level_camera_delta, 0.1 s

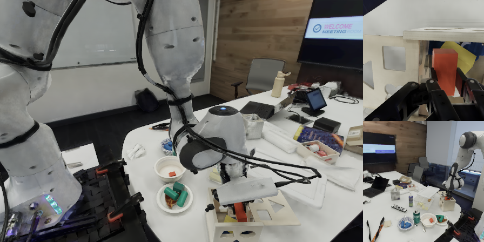R 180 500 366, 24 97 -5, -97 24 -3, 29. Camera 636, 0 46 89, 100 0 0

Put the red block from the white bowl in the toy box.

R504517501500500499471
